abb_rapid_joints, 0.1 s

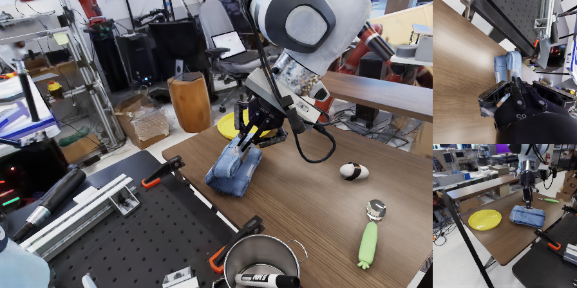R joints 3 36 -7 -112 27 114 -52, 472 50 91, -46 39 -80, -35 74 57, 9. Camera 183 -330 411, 43 73 -54, 80 -58 -15
MoveAbsJ [2.6,35.7,-6.7,-111.6,27.1,113.9,-52.2], vmax, fine, tool0;
g_MoveTo 9.1;

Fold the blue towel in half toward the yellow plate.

MoveAbsJ [-1.7,45.1,-5.0,-100.8,28.9,106.1,-56.3], vmax, fine, tool0;
g_MoveTo 0.0;
